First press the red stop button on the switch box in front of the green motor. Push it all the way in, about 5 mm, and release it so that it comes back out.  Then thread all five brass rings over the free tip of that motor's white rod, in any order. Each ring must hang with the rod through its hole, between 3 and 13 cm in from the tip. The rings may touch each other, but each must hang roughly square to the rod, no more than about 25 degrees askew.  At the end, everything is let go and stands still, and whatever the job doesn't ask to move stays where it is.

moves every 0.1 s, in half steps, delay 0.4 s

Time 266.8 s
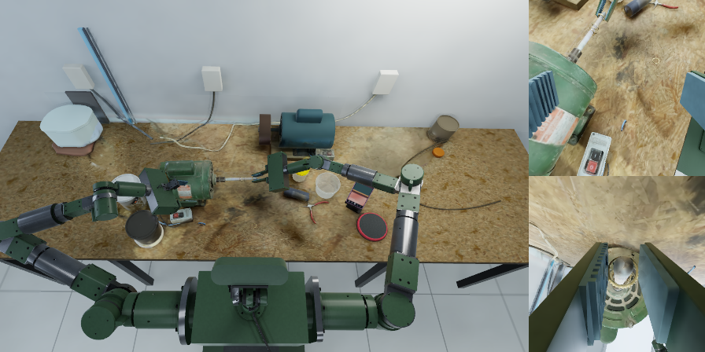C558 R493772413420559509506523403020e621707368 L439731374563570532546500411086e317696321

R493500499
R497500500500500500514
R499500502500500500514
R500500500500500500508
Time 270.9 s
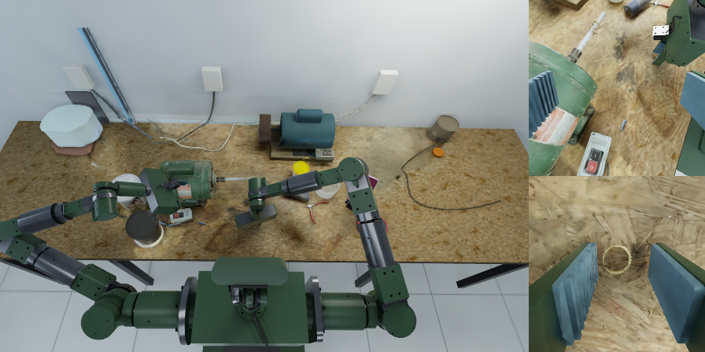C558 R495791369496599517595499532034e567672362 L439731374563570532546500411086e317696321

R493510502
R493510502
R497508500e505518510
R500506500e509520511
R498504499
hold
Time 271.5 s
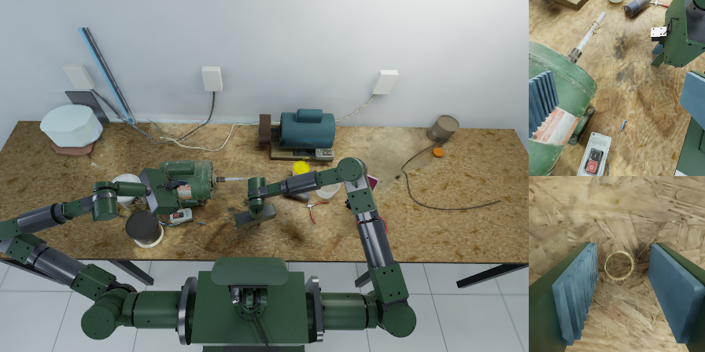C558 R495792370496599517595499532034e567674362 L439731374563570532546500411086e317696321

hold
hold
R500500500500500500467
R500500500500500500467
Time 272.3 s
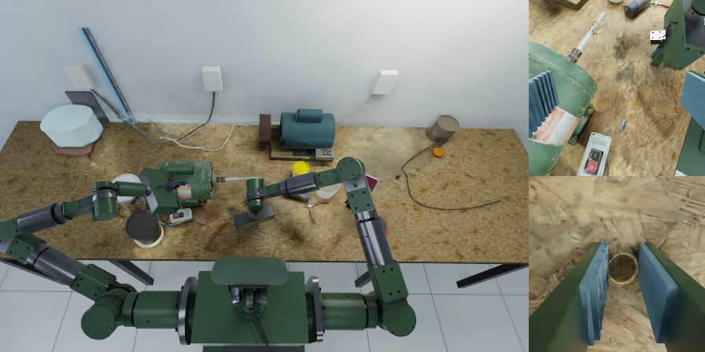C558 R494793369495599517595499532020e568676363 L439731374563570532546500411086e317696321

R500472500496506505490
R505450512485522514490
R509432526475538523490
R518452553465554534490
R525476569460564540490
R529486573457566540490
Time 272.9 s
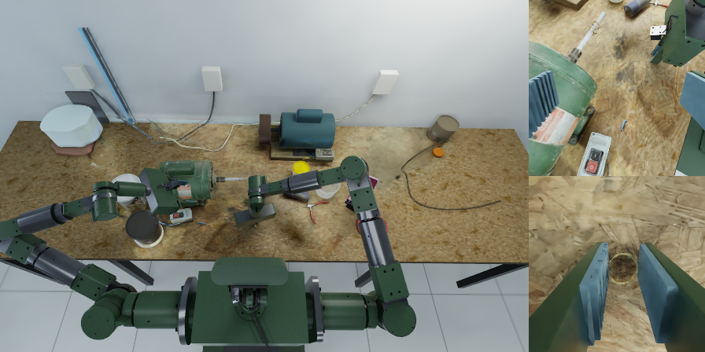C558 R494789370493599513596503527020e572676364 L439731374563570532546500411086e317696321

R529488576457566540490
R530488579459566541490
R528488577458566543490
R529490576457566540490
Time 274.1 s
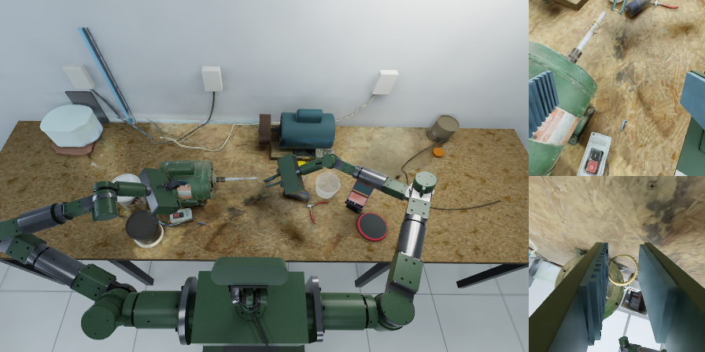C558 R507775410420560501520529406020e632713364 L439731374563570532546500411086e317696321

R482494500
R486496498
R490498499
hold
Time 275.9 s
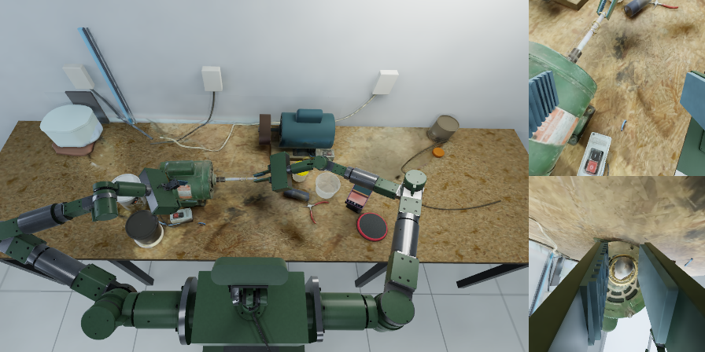C558 R494772414416553506506521403020e626715367 L439731374563570532546500411086e317696321

R491500498
R497500500500500500514
R500500500500500500514
R500500500500500500508
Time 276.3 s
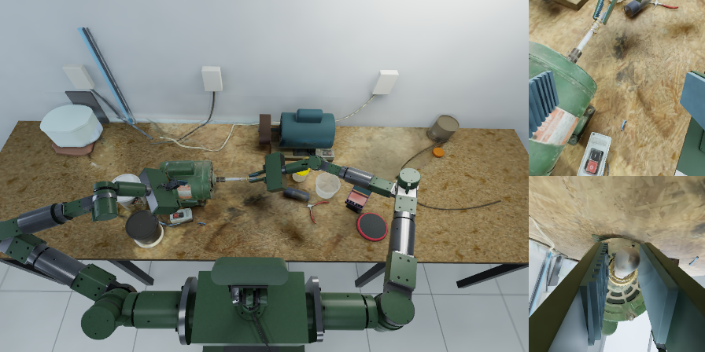C558 R490772413416553506506521403020e622715369 L439731374563570532546500411086e317696321

hold
hold
hold
hold
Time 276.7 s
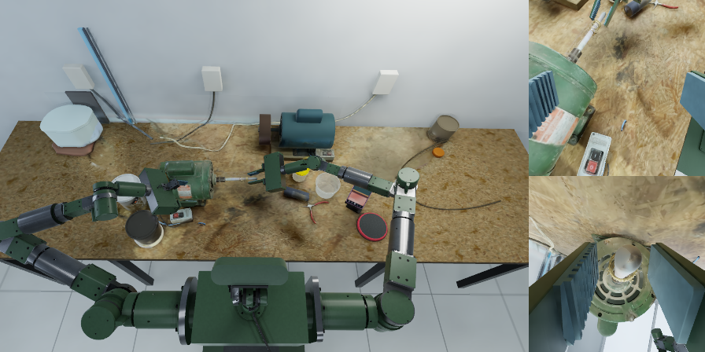C558 R489772413416554506506521403034e621715369 L439731374563570532546500411086e317696321

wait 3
R513498501
R526496501
R553494503
R577490503
R581472499
R573454489
R554446486
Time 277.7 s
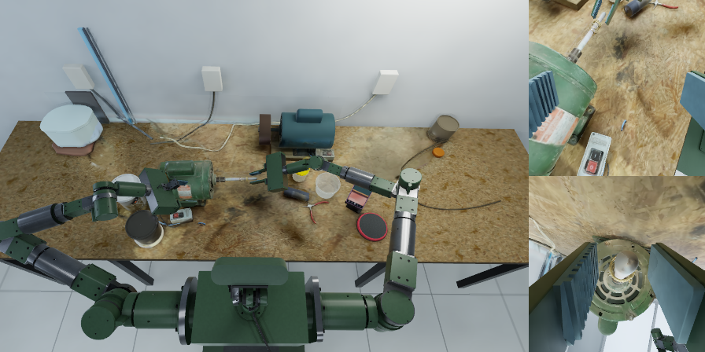C558 R493772413416554506507522403034e624714367 L439731374563570532546500411086e317696321

R537446485
R522462490
R514476493
R505488497
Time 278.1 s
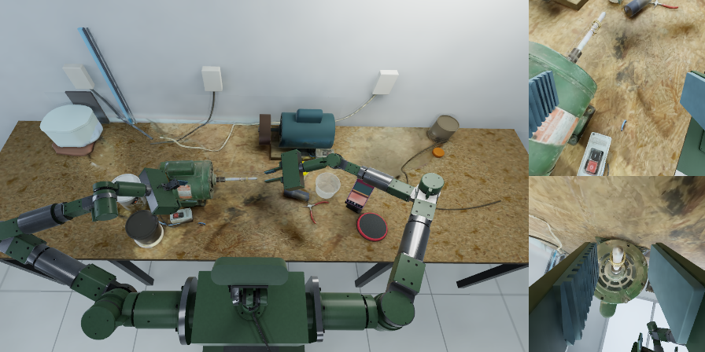C558 R508765412416554507506522403034e636711362 L439731374563570532546500411086e317696321

hold
hold
hold
hold
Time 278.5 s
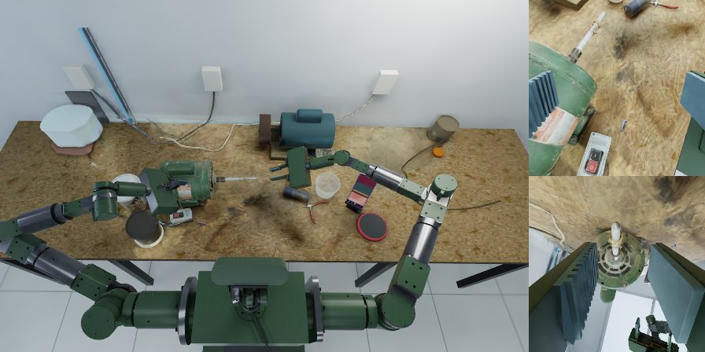C558 R512757410416554507507522403034e641706358 L439731374563570532546500411086e317696321

hold
hold
hold
hold
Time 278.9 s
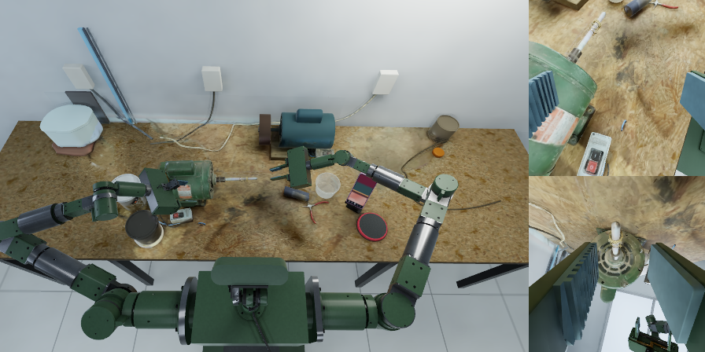C558 R512757410416554507507522403034e641706358 L439731374563570532546500411086e317696321

hold
hold
hold
hold
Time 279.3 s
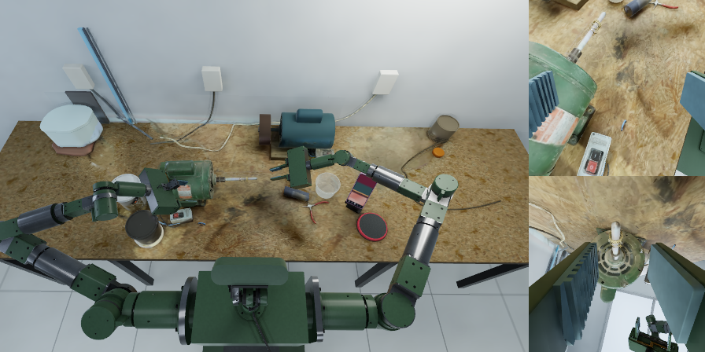C558 R512757410416554507507522403034e641706358 L439731374563570532546500411086e317696321

hold
hold
hold
hold
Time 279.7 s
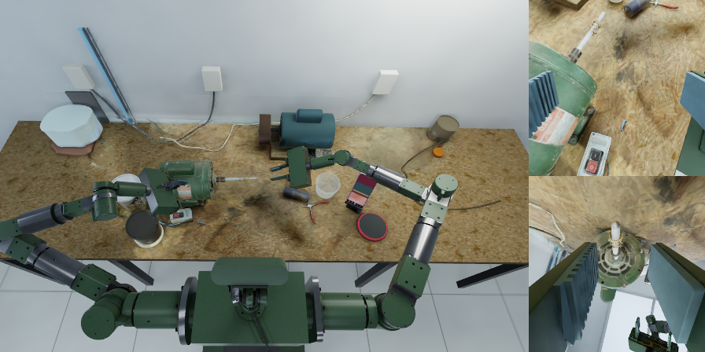C558 R512757410416554507507522403034e641706358 L439731374563570532546500411086e317696321

done
